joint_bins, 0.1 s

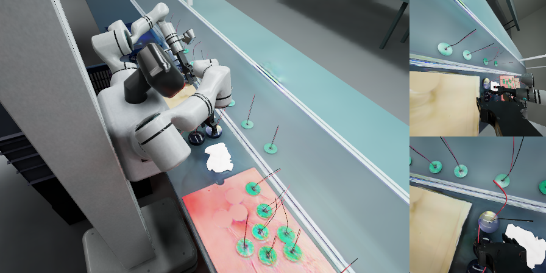R joints 109 118 -145 -41 -87 -73 237, 284 114 58, 4 5 -100, 27 -96 -3, 64. L joints -14 -68 74 60 75 104 -171, 299 322 182, 17 -70 -69, 0 -71 71, 64. Camera -69 -610 869, 29 62 -73, 91 -42 0

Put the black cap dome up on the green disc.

121 111 127 96 128 124 155 255 128 128 128 128 128 128 128 255
